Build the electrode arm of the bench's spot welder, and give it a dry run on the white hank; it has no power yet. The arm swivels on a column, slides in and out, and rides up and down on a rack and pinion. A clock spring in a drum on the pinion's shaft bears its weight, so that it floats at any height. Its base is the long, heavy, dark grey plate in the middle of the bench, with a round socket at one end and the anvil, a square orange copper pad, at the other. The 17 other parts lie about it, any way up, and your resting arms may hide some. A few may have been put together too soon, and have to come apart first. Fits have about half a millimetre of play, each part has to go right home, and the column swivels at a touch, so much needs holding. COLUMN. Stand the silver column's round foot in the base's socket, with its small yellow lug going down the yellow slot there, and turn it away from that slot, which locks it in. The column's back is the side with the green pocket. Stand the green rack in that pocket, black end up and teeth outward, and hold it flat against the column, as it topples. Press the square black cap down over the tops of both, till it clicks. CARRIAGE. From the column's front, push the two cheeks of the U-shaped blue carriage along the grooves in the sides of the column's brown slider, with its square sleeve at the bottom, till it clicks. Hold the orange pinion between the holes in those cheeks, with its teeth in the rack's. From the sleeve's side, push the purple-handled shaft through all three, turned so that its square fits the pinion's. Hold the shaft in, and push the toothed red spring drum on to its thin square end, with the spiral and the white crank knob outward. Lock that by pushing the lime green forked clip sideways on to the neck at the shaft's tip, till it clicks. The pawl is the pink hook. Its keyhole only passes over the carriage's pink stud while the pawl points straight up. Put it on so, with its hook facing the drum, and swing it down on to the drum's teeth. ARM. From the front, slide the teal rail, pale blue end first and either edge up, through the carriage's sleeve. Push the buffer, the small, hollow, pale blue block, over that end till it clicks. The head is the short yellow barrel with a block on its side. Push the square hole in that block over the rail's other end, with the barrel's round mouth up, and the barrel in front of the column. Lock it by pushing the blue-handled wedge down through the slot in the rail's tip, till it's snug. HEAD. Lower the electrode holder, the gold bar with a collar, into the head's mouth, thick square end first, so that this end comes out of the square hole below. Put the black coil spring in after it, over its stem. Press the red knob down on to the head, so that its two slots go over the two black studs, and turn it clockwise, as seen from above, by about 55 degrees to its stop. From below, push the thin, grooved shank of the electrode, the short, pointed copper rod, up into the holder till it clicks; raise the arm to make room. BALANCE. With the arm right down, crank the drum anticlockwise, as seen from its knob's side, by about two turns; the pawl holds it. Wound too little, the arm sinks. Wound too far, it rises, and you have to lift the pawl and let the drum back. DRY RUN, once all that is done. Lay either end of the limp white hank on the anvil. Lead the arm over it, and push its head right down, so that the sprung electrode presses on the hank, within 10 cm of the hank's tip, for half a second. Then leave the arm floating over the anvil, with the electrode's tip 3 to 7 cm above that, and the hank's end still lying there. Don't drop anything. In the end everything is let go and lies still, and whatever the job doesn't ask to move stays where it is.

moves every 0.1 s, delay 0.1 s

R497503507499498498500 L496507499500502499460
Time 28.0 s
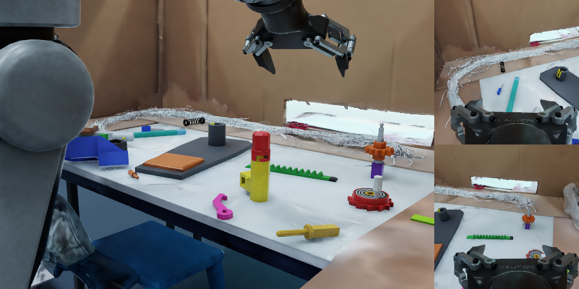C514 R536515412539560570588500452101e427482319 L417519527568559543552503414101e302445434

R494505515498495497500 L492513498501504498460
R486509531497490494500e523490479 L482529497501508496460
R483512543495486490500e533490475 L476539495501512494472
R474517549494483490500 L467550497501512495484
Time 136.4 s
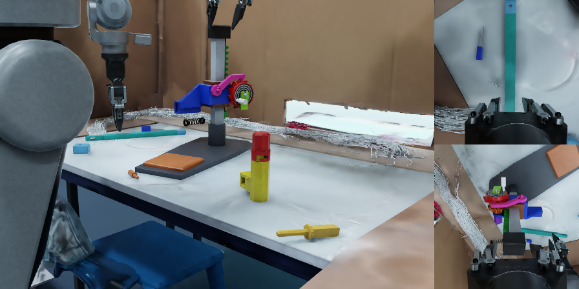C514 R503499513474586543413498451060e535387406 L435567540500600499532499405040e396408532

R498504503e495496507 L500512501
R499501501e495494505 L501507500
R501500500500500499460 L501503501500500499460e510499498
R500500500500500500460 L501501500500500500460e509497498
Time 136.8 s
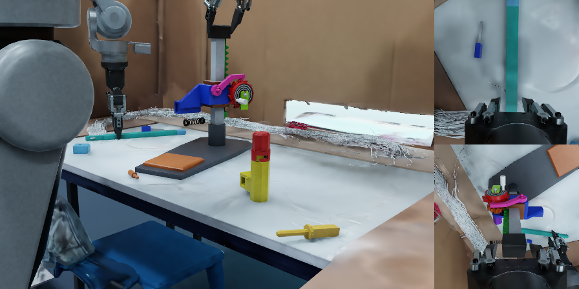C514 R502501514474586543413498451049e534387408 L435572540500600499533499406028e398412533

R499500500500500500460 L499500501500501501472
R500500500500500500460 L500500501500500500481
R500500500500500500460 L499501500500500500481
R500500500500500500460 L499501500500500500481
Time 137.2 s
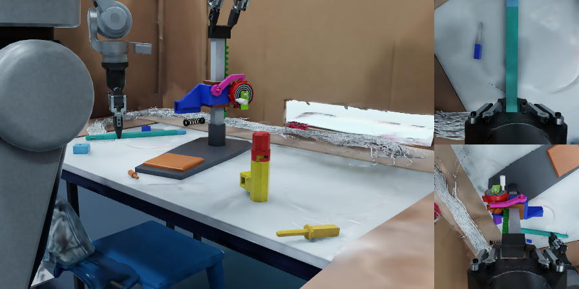C514 R502501514474586543413498451041e533387408 L435571540500600499532499405020e400411532

R500500500500496500490
R500500500500493500490
R500500501500487500490
R499500501500481500490 Le509496498
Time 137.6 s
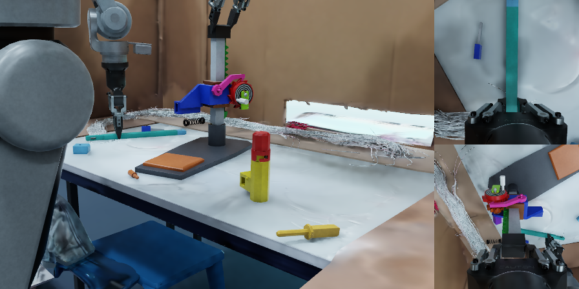C514 R502500513470586541418498443041e533387410 L435571540500600499532499405020e400411532

R501500502500479500490 Le511495497
R502500502500478500490
R502500503500479500490e500515514
R502500503500480500490e501517514
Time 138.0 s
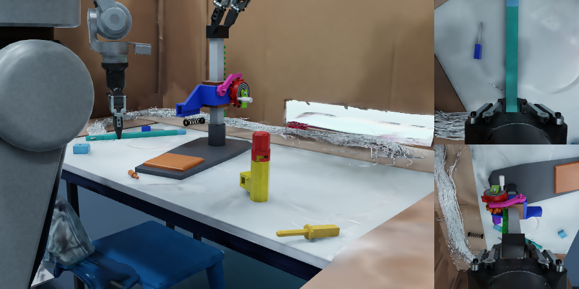C514 R502500513459586529440498420041e531389415 L435572540500600499532499405020e402411532

R500500504501486500490
R501500503501491500490
R500500501500495500490 Le509496498
Le508497498
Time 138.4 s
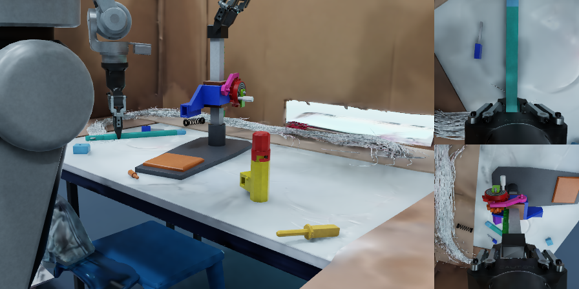C514 R502500514454586521457499410041e531393419 L435572540500600499532499405020e403410532

hold
hold
hold
L501495500
L501491500
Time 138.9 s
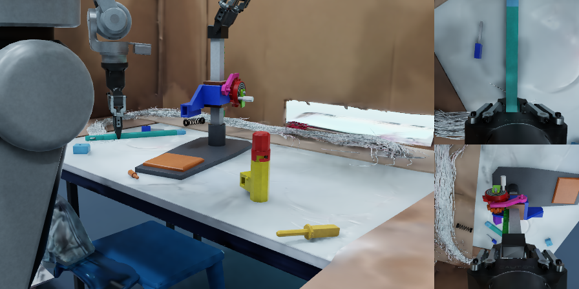C514 R502501514454586520457499410041e531393420 L435571540499600499532499405020e404409531

L504483492498498496490
L505478483496496492490
L509476466491492486490
L513475452487489481490
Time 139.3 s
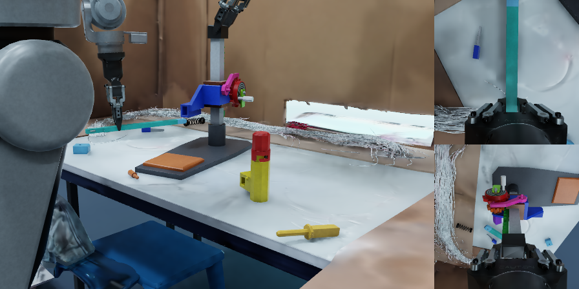C514 R502501514454586520457499410041e531393420 L438563534512599493537489408020e392405531

L513476444484487478490
L514476440483487477490e426514497
L514476440481487478490e428523493
L518474440480487477490
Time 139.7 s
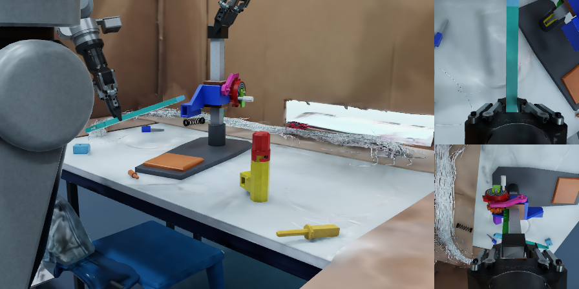C514 R502501514454586520457499410041e531393420 L443555513541588478545459420020e370407530

L518479442480489478490
L515484440478490479490
L516490441477491479490e488546500
L516496441477492480490e505554504
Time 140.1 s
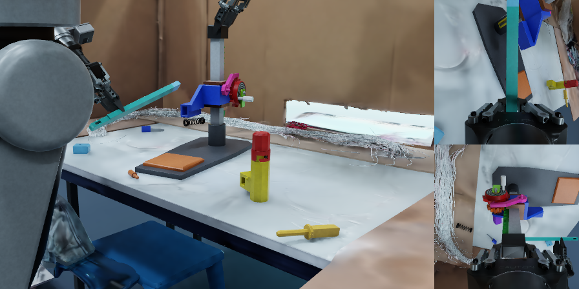C514 R502501514454586520457499410041e531393420 L452546487571560463536424446020e355421528

L517500445477493481490
L517501443477495481490
L516503448478496482490
L515504453479497484490e523573484
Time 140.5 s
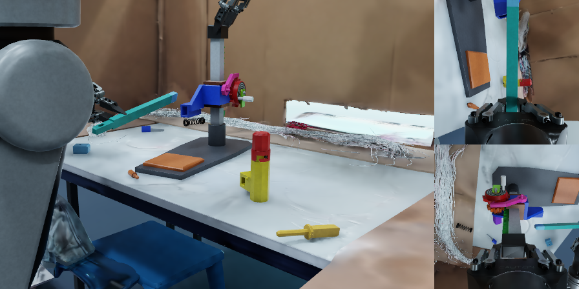C514 R502501514454586520457499410041e531393420 L460543458588517455511402485020e364448528

L515504473486499489490e513552484
L514503490491499492490
L511501504497499496490
L505503506
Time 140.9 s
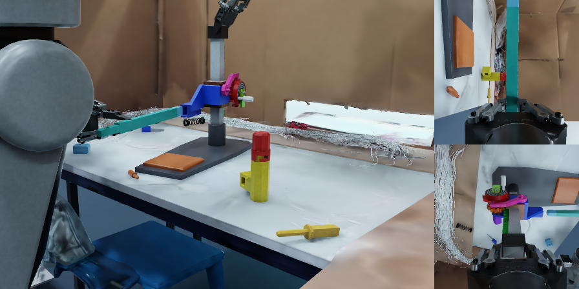C514 R502501514454586520457499410041e531393420 L465544450589499455499400500020e369465524

L504501507
L502500503
L502499502
L502499502
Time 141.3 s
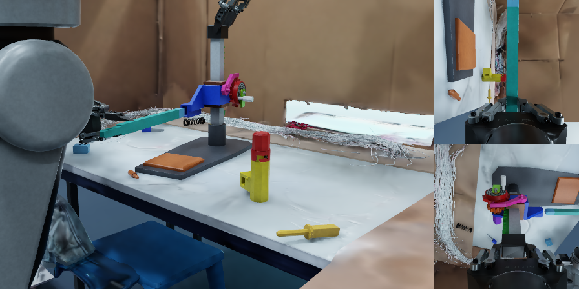C514 R502501514454586520457499410041e531393420 L465544452589499455499400500020e370465524

L502500501
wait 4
L501500503
L501500505499500499490
L502500505
L502501504
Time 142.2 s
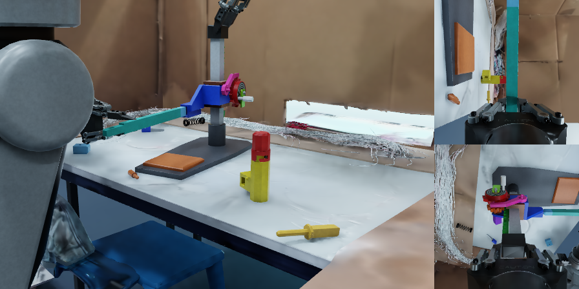C514 R502501514454586520457499410041e531393420 L466544453589498455498400500020e370465524

L501500503
L501500504
L501500503
L501500503
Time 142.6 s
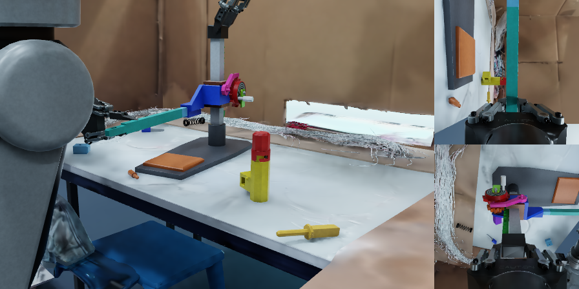C514 R502501514454586520457499410041e531393420 L467544454589498455498400500020e371465525

hold
hold
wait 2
L504500507
L506500513
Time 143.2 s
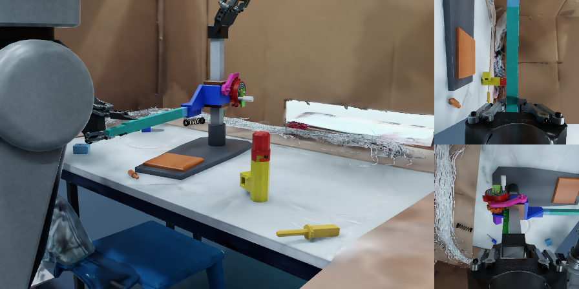C514 R502501514454586520457499410041e531393420 L467544455589498455498400501020e371465525

L509500518
L509500518
L510501519
L509501519e497499500
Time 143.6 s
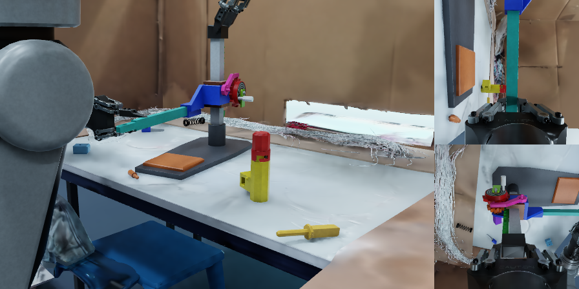C514 R502501514454586520457499410041e531393420 L470544462589498455498400501020e372463526

L509501519e496499499
L509501520
L509501519
L510501520
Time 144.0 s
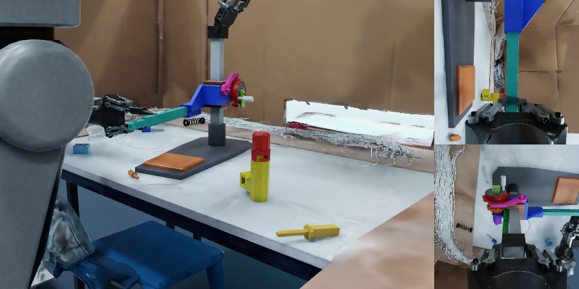C514 R502501514454586520457499410041e531393420 L475544471589498455498400501020e372463526

L509501519
L509500518
L509500518e498501499
L509500518e498502499
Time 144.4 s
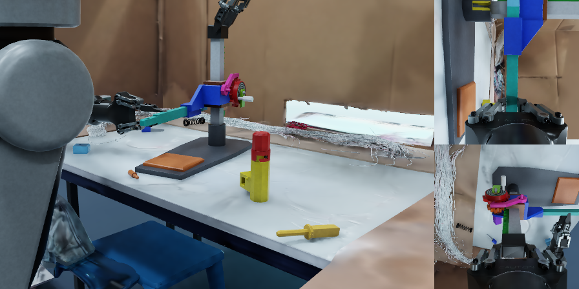C514 R502501514454586520457499410041e531393420 L479544479589498455498400501020e374462526

L508501519
L509501519
L508501517
L507501515
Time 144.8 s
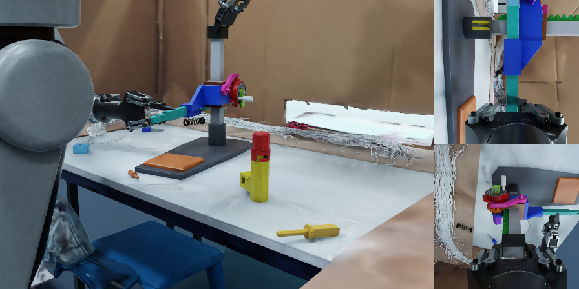C514 R502501514454586520457499410041e531393420 L482544486589498455498400501020e374463526

L505500509
L503500506
Le496503498
Le495503498
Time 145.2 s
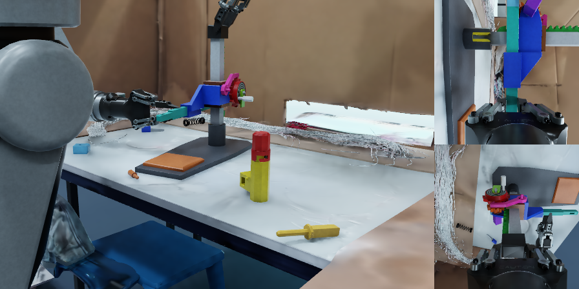C514 R502501514454586520457499410041e531393420 L484544490589498455498400500020e376463527

hold
hold
L499500498
L499501498
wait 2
R500500500500500500514 L499500499500500500514
R500500500500500500513 L499500499500500500513
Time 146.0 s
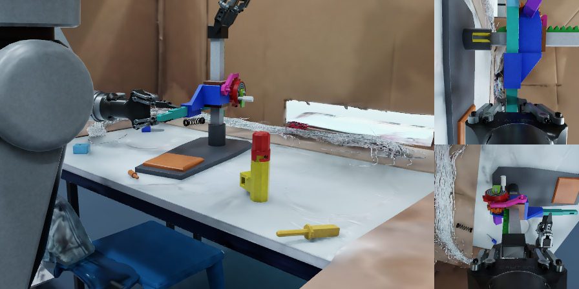C514 R502501514454586520457499410041e531393420 L484544490589498455498400500020e374463526

R500500500500500500511 L499500499500500500511
hold
hold
hold
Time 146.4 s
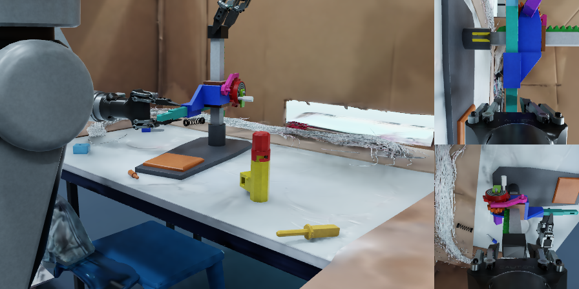C514 R502501514454586521457499410052e531393420 L484544490589498455498400500032e374463526

hold
R502496498 L496501502
R504492498 L492501504
R508485496499502500500 L484502507510500499500
R510480495499504501500 L479503509518500497500
R505481491494515502500e506492482 L478502508532501495515
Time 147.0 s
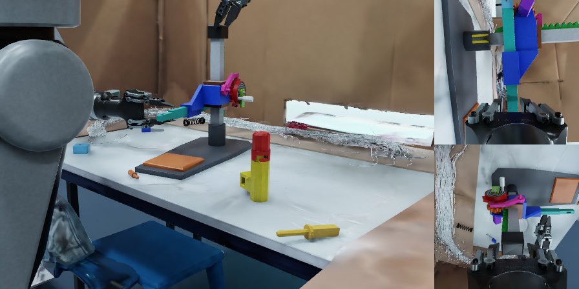C514 R504495513454586521455497411052e532391417 L478545492589502455495401487032e369459526

R497486487489524502500e505491481 L479503504543502494515
R485491484484534504479 L479500504547505492510e464474498
R480496481481543505479 L479501501548508492500e464476495
R478499477481546505486 L482498505548510492500
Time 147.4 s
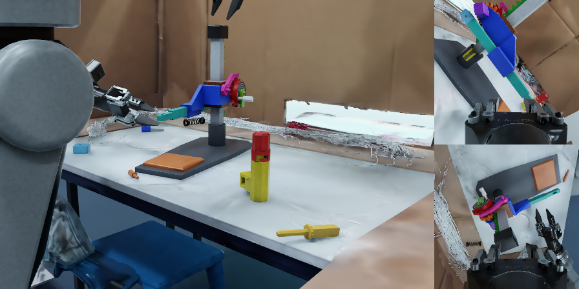C514 R502491509460588523422480441041e532387411 L469549494587522457485428432046e359450527

R477499476481546505500e475460498 L482498502548513493500
R479503475480549505500e457446508 L480500502547516493500
R484508473478556505500e448444513 L479500501546518494500e466483486
R488518473477565506500e452455515 L480500503546520495500e464487482
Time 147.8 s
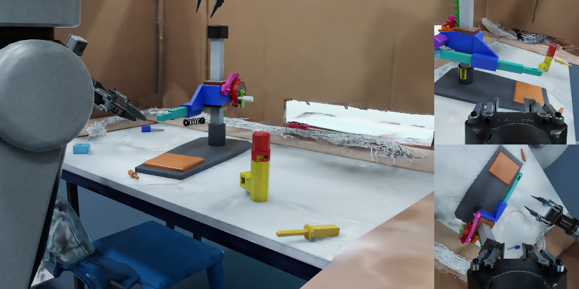C514 R492490504465590526406465494032e527378410 L460551497581544462462491408046e348440525

R491526472475572507500e461468515 L481499505548523495500
R493534469474578508500e475483514 L481498505547527496500
R493540467473582509500e490498512 L481498504546530497500
R491544463473583511500e505511509 L481499504543531498500
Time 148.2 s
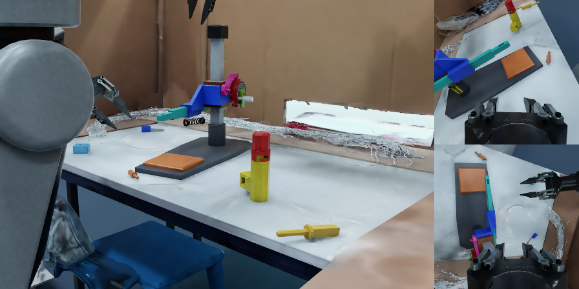C514 R489494505475591532427461555032e518370413 L450552499571564471433548443046e336434518

R487545460475581513500 L482500502539532500500
R483544461479575513500e526534505 L481501502537534501500
R485539469484568511500e534544503 L481501502535536502500e486497488
R483535476489563511500e533548503 L480502502533537504500
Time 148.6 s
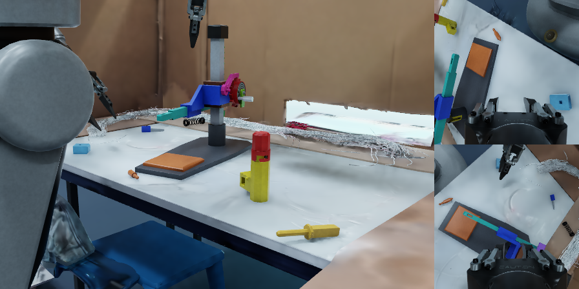C514 R487507498490596528512474596032e522377416 L441554500557580481422560517046e330430514

R484532481492556509500 L483499503532539504500
R486528485496550507500 L482500502529541506500
R488526489498549507500 L481501502527542508500
R490528488499553506500e500523518 L482501502524541508500
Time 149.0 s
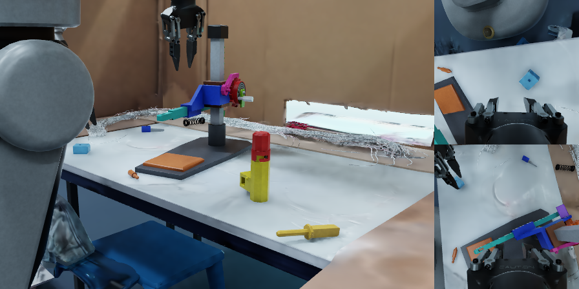C514 R483520493500597524586488550032e532396419 L430556502538592494456524586046e328430511

R489530487500557507500e499529519 L483501500521540509500
R492530484500556506500 L488501499514529507500
R491529484500551506500 L494500497508519504500
R491519490501534505500e514557498 L497500499504510502500
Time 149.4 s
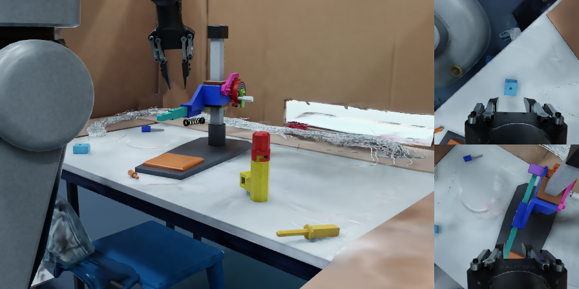C514 R481530489509597523598495482032e533406424 L423557502527596501494501600046e329430512

R493512494501521503500e516556489
R494507497501511503500
R495503499
hold
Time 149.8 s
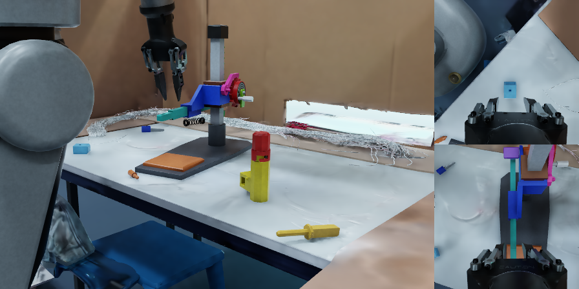C514 R479534486511597521590499456032e537422423 L423557502526596501500499600046e329430513

hold
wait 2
R501509502 L503508500
R502518504 L505516500
R504524504e501532498 L504522500
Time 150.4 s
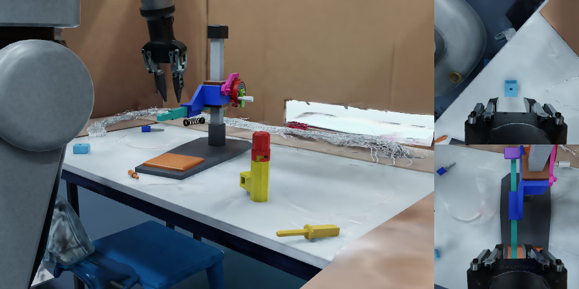C514 R479536487511597522590500456032e537424423 L424559501527596501501499600046e331431514

R504524505e502537495 L503524501
R501518502 L503522501
R501511502 L503519502
R501505502 L502513502
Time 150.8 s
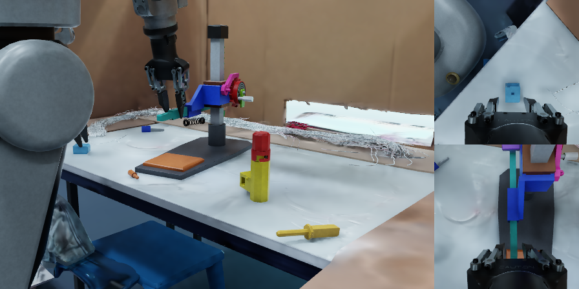C514 R480544488511597522590500456032e537434422 L426567501527596501501499600046e338434519

R501502500e501512496 L500509502
R500501500499499500467e501511495 L499504502500499500460
R499501499499500500467 L499502502500499500460
R501500500500500500479 L499501501500499500466
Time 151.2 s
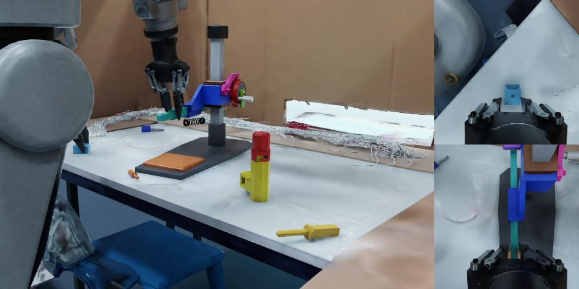C514 R480545489511597521590499456016e537437421 L427570501527596501501499600031e340436521

R500500500500500500489 L499501501500499500474
R501500500500500500489 L499501501500499500474
R500500500500500500489 L499501501500499500474
L499497501
L499492501
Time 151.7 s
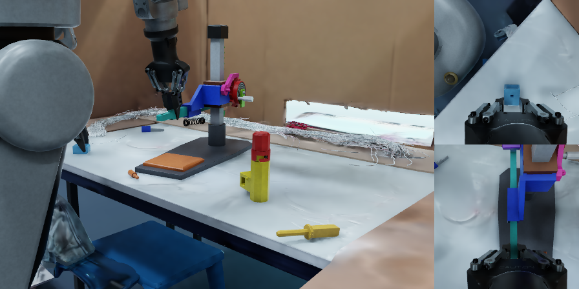C514 R480545489511597521590500456012e537437421 L427570501527596501500499600027e340436521

L508485506496498498490
L516480510493496495490
Re501509496 L530481525487490491490
Re501510496 L541484530480486487490
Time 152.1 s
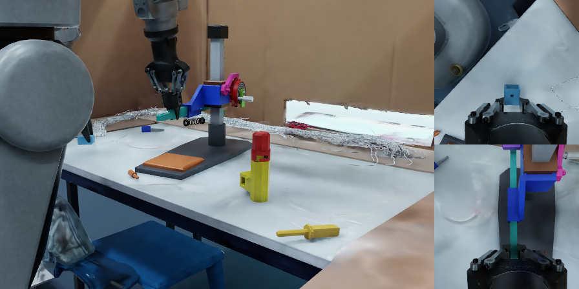C514 R480545489511597521590499456012e537437421 L432563503531595493495509599027e338434519

L549487544479484485490
L549489544478483486490
L549490546478483486490
L549491544477484485490
